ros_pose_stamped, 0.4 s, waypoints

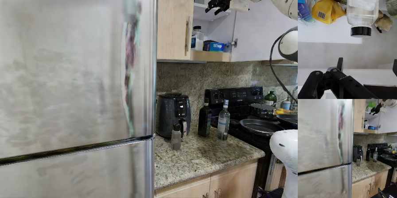R 601 -76 876, 93 9 -35, -10 99 0, 81. Camera -182 647 525, 91 -36 -20, -37 -93 1
pose: {position: {x: 0.6012, y: -0.0761, z: 0.8765}, orientation: {x: -0.043, y: 0.820, z: 0.027, w: 0.570}}
gripper: {position: 0.0809}

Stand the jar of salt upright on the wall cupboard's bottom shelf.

pose: {position: {x: 0.6032, y: -0.0781, z: 0.8769}, orientation: {x: -0.044, y: 0.819, z: 0.028, w: 0.571}}
gripper: {position: 0.0803}
